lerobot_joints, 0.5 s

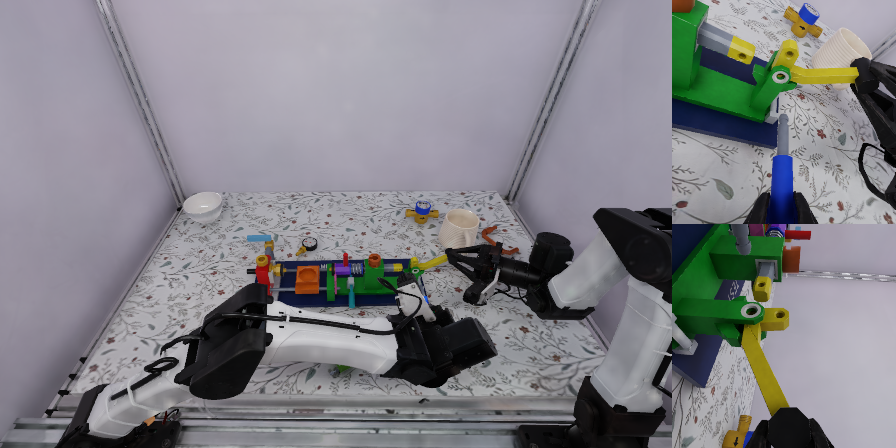R joints -1 108 27 70 -62 -103, 350 -253 119, 47 88 -9, -1 11 99, 19. L joints -81 147 122 -26 -56 -80, 223 -167 92, 87 -23 -43, 2 -87 50, 12. Camera -173 6 660, 77 2 -64, 1 -100 -2
{"right_j1.pos": -0.9, "right_j2.pos": 107.8, "right_j3.pos": 26.8, "right_j4.pos": 69.9, "right_j5.pos": -62.4, "right_j6.pos": -102.6, "right_grip.pos": 22, "left_j1.pos": -81.4, "left_j2.pos": 147.1, "left_j3.pos": 121.6, "left_j4.pos": -26.4, "left_j5.pos": -55.9, "left_j6.pos": -79.9, "left_grip.pos": 13}

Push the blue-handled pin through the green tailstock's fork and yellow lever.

{"right_j1.pos": -0.9, "right_j2.pos": 107.8, "right_j3.pos": 26.7, "right_j4.pos": 69.9, "right_j5.pos": -62.4, "right_j6.pos": -102.6, "right_grip.pos": 0, "left_j1.pos": -78.5, "left_j2.pos": 148.0, "left_j3.pos": 122.1, "left_j4.pos": -23.0, "left_j5.pos": -54.1, "left_j6.pos": -76.4, "left_grip.pos": 0}
